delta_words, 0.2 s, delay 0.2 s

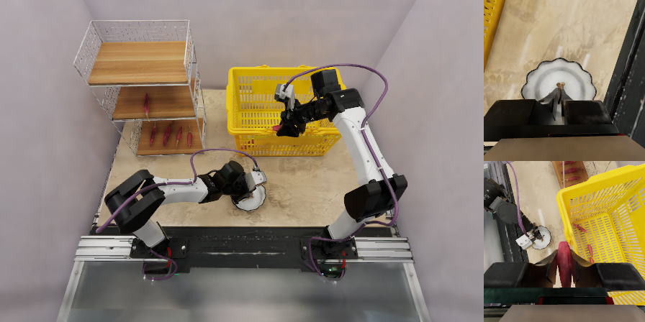R 133 672 491, -77 62 17, 25 3 97, 29. L 36 922 361, 70 68 22, 32 -3 -95, 7. Camera 957, 1 88 48, 100 -1 0

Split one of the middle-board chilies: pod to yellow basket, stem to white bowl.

R right 18 up 3 away 58 tipnear 1 cw 4 close 2 L right 3 down 1 away 8 tipaway 2 ccw 4 tipright 2 open 15
